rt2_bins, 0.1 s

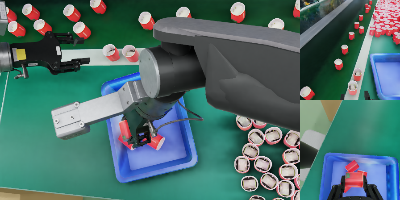R 250 13 101, -16 47 -87, 94 35 2, 35. L 414 148 85, 30 -77 -57, -93 -36 0, 44. Camera 158 -199 707, 23 27 -93, 9 -96 -26

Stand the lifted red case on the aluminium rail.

0 128 128 131 129 127 130 197 124 127 131 130 131 121 95
